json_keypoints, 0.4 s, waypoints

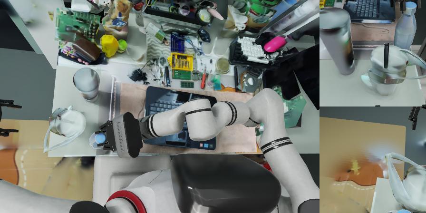R 159 211 209, -14 62 -77, 98 22 0, 31. L 211 454 197, 0 -58 -82, -100 0 0, 62. Camera 141 207 855, 19 -26 -95, 1 -96 27
{"right": {"points": [175.6, 136.6, 301.8, 134.4, 205.4, 209.1, 183.9, 216.6, 209.3]}, "left": {"points": [211.1, 523.1, 294.6, 170.1, 453.8, 196.8, 251.7, 454.0, 196.4]}}

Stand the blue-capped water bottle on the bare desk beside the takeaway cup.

{"right": {"points": [169.8, 145.5, 274.5, 142.9, 218.3, 182.5, 162.4, 222.9, 182.6]}, "left": {"points": [211.3, 523.0, 294.8, 169.7, 453.7, 196.9, 252.5, 453.9, 196.5]}}
